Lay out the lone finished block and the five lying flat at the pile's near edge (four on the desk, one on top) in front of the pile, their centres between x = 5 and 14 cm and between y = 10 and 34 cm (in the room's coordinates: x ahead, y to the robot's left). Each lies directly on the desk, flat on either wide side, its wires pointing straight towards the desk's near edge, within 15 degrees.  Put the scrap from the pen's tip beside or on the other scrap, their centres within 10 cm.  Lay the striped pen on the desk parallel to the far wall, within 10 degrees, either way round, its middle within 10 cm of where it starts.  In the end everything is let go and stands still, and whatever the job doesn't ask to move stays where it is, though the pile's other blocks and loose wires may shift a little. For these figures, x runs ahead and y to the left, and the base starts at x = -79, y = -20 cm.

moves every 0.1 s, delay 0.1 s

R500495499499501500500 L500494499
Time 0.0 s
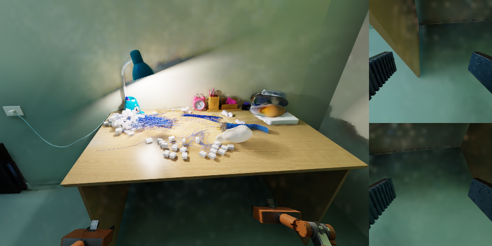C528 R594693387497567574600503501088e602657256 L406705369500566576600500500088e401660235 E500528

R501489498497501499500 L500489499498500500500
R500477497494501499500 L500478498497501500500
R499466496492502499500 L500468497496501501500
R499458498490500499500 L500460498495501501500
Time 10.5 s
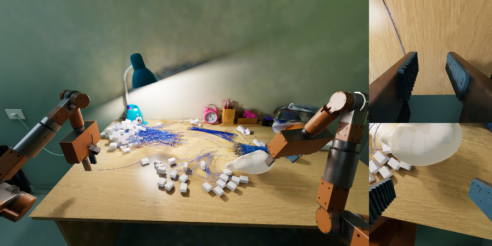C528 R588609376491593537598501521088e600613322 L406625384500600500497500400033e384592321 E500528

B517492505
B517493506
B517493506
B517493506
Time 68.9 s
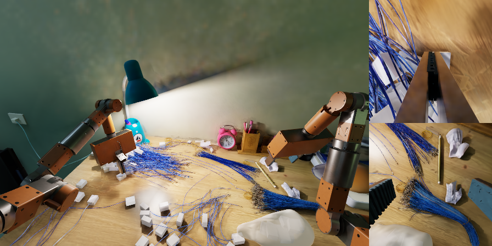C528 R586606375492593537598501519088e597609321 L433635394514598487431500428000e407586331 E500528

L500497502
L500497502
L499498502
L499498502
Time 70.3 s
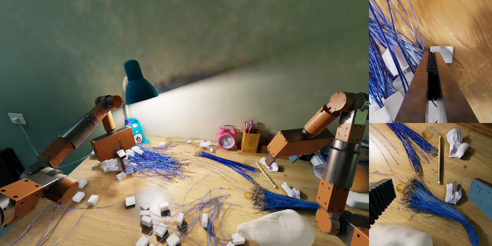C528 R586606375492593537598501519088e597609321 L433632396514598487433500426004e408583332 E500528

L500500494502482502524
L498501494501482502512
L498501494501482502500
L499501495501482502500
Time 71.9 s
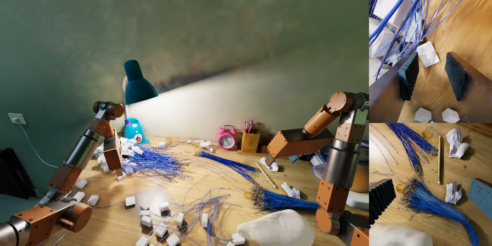C528 R586606375492593537598501519088e597609321 L431633391505600502535500406031e416601325 E500528

L501502501499482502500
L501502501499482501500
L501503501499482501500
L501503500498482502500
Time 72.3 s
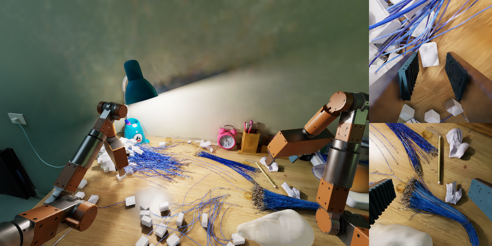C528 R586606375492593537598501519088e597609321 L431634391501600501563500422031e420600325 E500528

L501501500499490501500
hold
hold
hold
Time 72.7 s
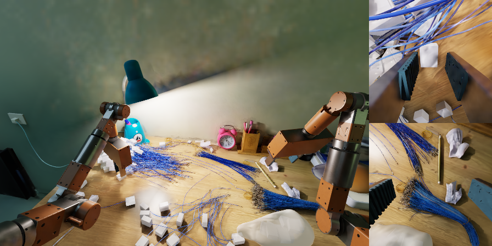C528 R586606375492593537598501519088e597609321 L431634392500600500572500431031e422599325 E500528

L500502500
L500503500
L499503500
L499504500
L500503500
L500503500
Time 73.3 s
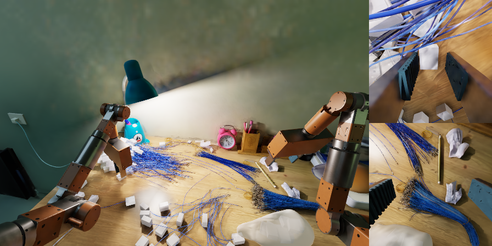C528 R586606375492593537598501519088e597609321 L431636392500600500572500431031e422600325 E500528

L499503501
L499504501
L499504500
L500503500
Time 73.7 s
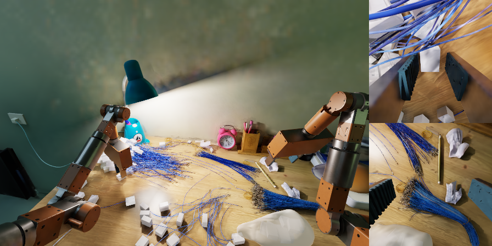C528 R586606375492593537598501519088e597609321 L431637392500600500572500431031e422601325 E500528

L500503500
L499503500
L500504500
L500504500
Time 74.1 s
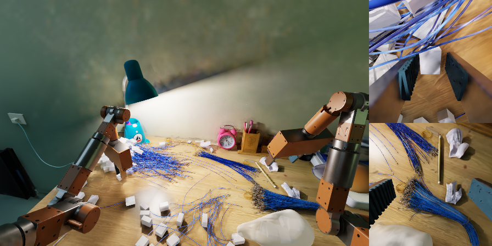C528 R586606375492593537598501519088e597609321 L431638392500600500573500431031e422601324 E500528

L500503499
L500503500
L500504500
L500503500
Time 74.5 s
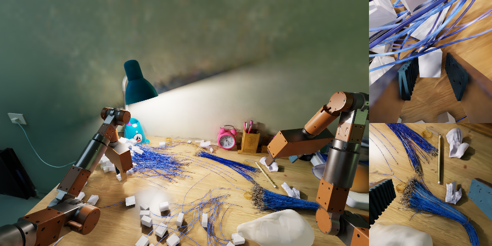C528 R586606375492593537598501519088e597609321 L431640392501600500573500431031e422602324 E500528

L500503500
hold
hold
hold
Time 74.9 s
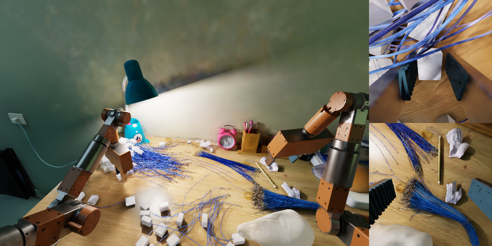C528 R586606375492593537598501519088e597609321 L431641392501600500573500431031e422603324 E500528

hold
L499500500500499500484
L499500500500499500484
L500494500500500500492
L500487500500499500492
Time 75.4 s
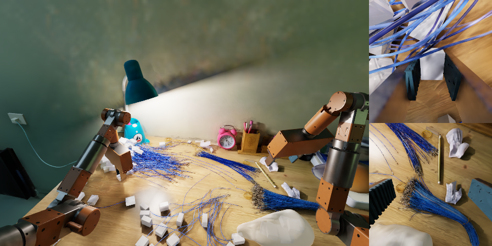C528 R586606375492593537598501519088e597609321 L431641392500600500573500431024e422603324 E500528

L500484500500499500492
L500483500
L500490501
L500497501
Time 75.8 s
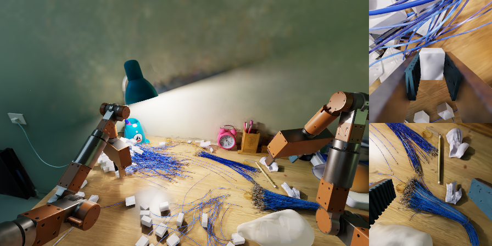C528 R586606375492593537598501519088e597609321 L431635392500600500573500432024e422600325 E500528

hold
hold
L498500497500508500490
L497500494500516500490
L496500493500518500490
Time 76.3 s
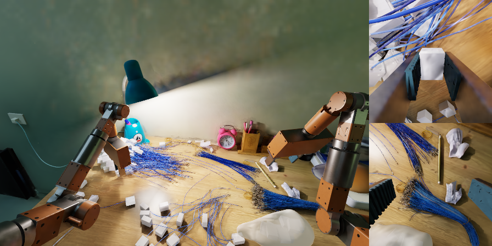C528 R586606375492593537598501519088e597609321 L431634391500600500567500426024e421600325 E500528

L495501493500518500490
L493501494500518500490
L492500495500518500490
L491500496500518500490
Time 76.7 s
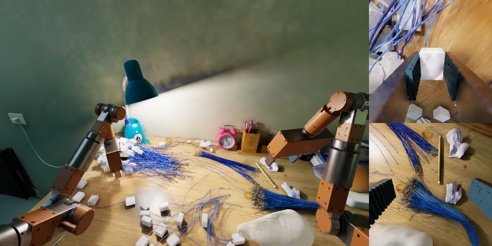C528 R586606375492593537598501519088e597609321 L429634389500600500543500410024e416602324 E500528

L491500496500518500490
L491500496500518500490
L491501496500518500490
L491501496500518500490
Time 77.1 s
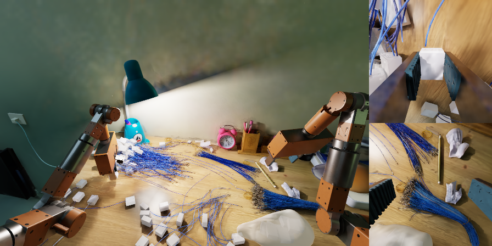C528 R586606375492593537598501519088e597609321 L425634387501600500515500401024e411604324 E500528

L491500495500518500490
L490500495501518501490
L491500496501518501490
L491501496500518500490
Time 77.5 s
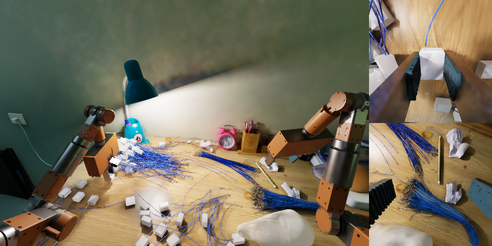C528 R586606375492593537598501519088e597609321 L422634385500600500486500401024e405605323 E500528

L491500496500518500490
L491500496500518500490
L491500496500518500490
L491500496500518500490
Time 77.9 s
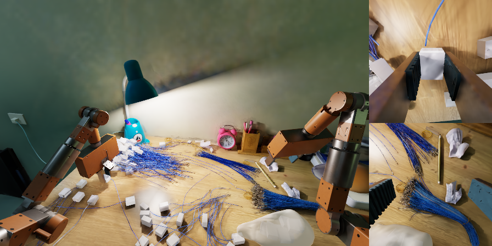C528 R586606375492593537598501519088e597609321 L418635383501600500458500409024e398606322 E500528

L491501496500518500490
L491501496500518501490
L491500496500518501490
L491500496500518500490
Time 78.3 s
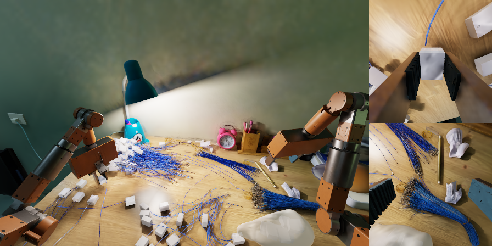C528 R586606375492593537598501519088e597609321 L415635381500600500434500425024e392606321 E500528

L491500496500518500490
L491500496500518500490
L491500495500518500490
L491501495500518500490
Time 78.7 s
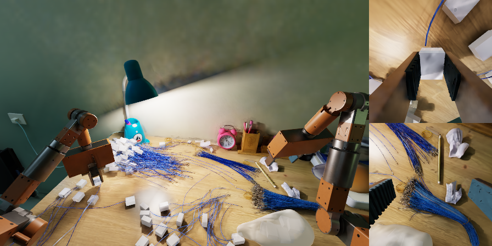C528 R586606375492593537598501519088e597609321 L411635379500600500415500447024e386605320 E500528

L492503496500518500490
L494505498500518500490
L496507499500518500490e485496497
L497507499500518501490e486496497
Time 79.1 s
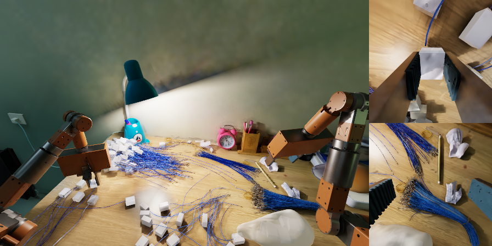C528 R586606375492593537598501519088e597609321 L409636378500600500405500470024e381605319 E500528

L497507499500518501490
L499506500500511500490
L499505500500503500490
L500505500
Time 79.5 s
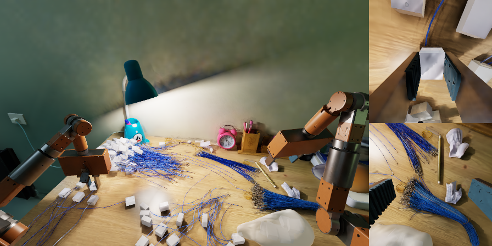C528 R586606375492593537598501519088e597609321 L409640377500600500400500494024e377604317 E500528

L500504500
L499502500500500500516
L500501500500500500516
L500500500500500500510
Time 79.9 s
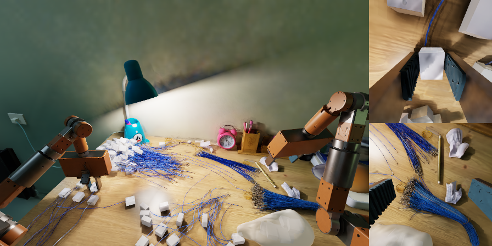C528 R586606375492593537598501519088e597609321 L409641377500600500400500495034e376604317 E500528

hold
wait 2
L500494500
L500489500
L502484502500498500500
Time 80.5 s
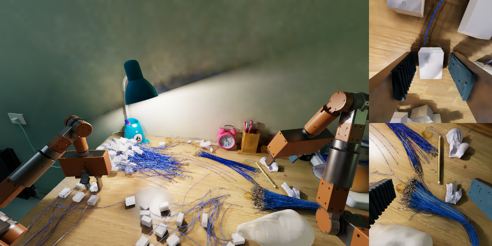C528 R586606375492593537598501519088e597609321 L408640377500600500400500495039e377604317 E500528

L504480503500496500500
L506484505501493500500
L506489506501490500500
L504494503500494500500
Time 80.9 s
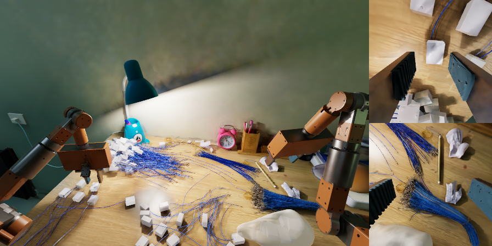C528 R586606375492593537598501519088e597609321 L410633379500600500401500486039e379600320 E500528

L501498501
hold
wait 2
L504500502500491500509
L508500504500483500509
